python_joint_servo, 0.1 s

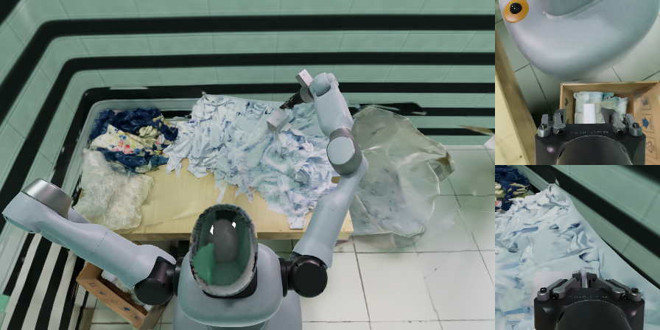R joints -135 -65 77 36 86 -32 -54, 778 -216 299, 41 43 -80, 73 -69 0, 9. L joints 91 46 21 -117 2 -34 -5, 146 411 52, -7 -35 -93, -88 46 -11, 58. Camera -177 -46 1306, 54 0 -84, -2 -100 0
right.servo_j([-2.363, -1.136, 1.342, 0.631, 1.509, -0.556, -0.947])
right.gripper.move(0.009)
left.servo_j([1.592, 0.808, 0.362, -2.037, 0.032, -0.594, -0.082])
left.gripper.move(0.058)

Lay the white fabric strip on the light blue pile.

right.servo_j([-2.448, -1.178, 1.336, 0.515, 1.507, -0.518, -0.979])
right.gripper.move(0.000)
